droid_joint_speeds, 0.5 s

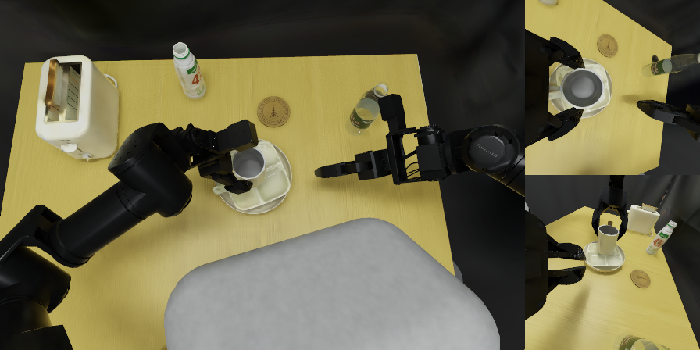R joints -49 -68 70 -109 -114 44 -6, 352 -125 133, 10 67 -74, 28 -73 -62, 13. L joints -30 39 -50 -122 -2 65 -55, 377 47 109, 7 -50 -87, -99 -13 0, 80. Camera 150 22 891, 25 -1 -97, -4 -100 0

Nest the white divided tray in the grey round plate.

[0.00, 0.00, 0.00, 0.00, 0.00, 0.00, 0.00, 0.85, 0.02, 0.00, 0.00, 0.03, 0.00, -0.04, 0.02, 0.58]
